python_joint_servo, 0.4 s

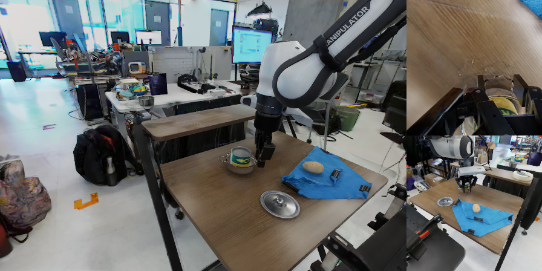R joints -20 55 22 -96 -31 146 -38, 653 9 40, 0 0 -100, -85 52 0, 36. Camera 257 440 382, 79 -44 -43, -47 -88 4
arm.servo_j([-0.349, 0.959, 0.379, -1.674, -0.550, 2.546, -0.665])
arm.gripper.move(0.036)

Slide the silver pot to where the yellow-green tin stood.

arm.servo_j([-0.187, 0.918, 0.370, -1.736, -0.553, 2.563, -0.466])
arm.gripper.move(0.000)
